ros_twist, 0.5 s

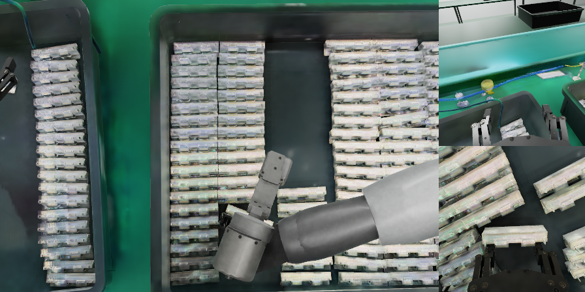R 233 -29 63, 16 -7 -99, -41 -91 0, 55. L 464 339 325, 92 -25 -29, -26 -97 1, 72. Camera 177 20 1046, 20 -1 -98, -4 -100 0

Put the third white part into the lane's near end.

right_twist: {linear: {x: -0.004, y: -0.007, z: 0.065}, angular: {x: 0.01, y: 0.01, z: 0.25}}
right_gripper: {position: 0.044}
left_twist: {linear: {x: 0.000, y: 0.000, z: 0.000}, angular: {x: 0.00, y: 0.00, z: 0.00}}
left_gripper: {position: 0.072}
